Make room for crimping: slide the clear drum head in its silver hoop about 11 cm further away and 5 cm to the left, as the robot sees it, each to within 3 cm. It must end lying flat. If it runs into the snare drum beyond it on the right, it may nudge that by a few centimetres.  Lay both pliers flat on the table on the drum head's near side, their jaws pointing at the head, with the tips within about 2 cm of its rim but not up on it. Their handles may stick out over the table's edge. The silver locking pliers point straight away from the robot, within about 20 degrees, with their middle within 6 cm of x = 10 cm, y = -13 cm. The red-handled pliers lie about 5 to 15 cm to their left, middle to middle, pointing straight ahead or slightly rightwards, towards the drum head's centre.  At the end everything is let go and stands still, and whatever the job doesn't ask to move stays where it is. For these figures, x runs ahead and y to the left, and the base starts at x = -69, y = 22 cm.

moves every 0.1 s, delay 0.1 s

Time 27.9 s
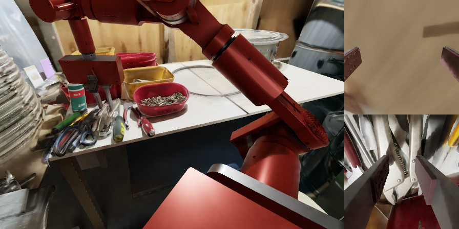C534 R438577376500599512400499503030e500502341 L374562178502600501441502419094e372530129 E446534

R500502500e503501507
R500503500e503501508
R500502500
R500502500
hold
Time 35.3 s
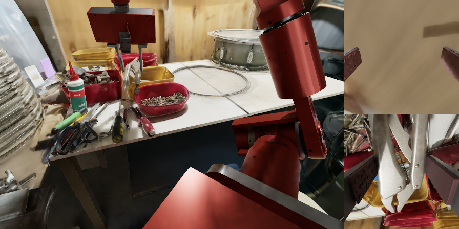C534 R474541391497594534400499494054e536484335 L374562177502600501441502419094e372530129 E446534

R615466538507500495490e575488485
R622478527503500495490e579496483
R624494516500500496490e581505482
R620512505496498497490e581514482
R610528495493496499490e577522483
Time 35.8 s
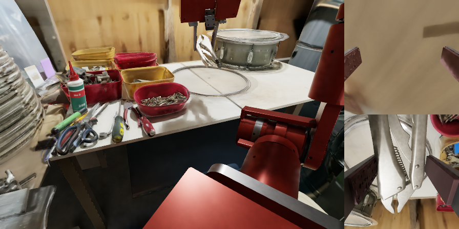C534 R537534403506593537401509492054e574483327 L374562178502600501441502419094e372530129 E446534

R596541487490494501490e571529484
R579551481489492502490e564534487
R561556477489491504490e556537489
R545556476489489505490e547537492
R532551477490489505490e538534494
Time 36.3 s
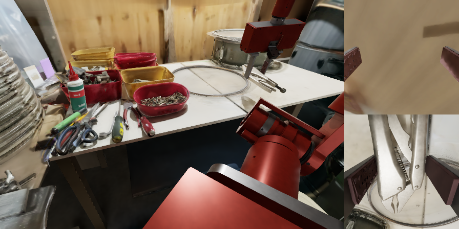C534 R576561393498598519403502475054e606498320 L374562178502600501441502419094e372530129 E446534

R520543480492490504490e529529497
R511532485495492503490e520522498
R505518492497496502490e511513499
R502506498e504505500
R500501500
